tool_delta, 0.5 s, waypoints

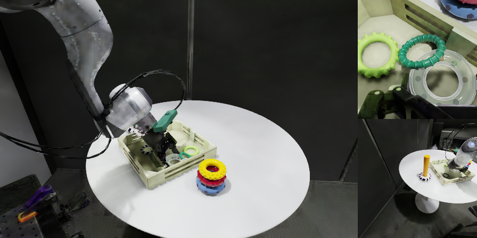R -13 523 600, 59 78 -21, -34 0 -94, 88. Camera 531, 0 48 88, 100 0 0

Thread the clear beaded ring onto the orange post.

R501499500501501500460
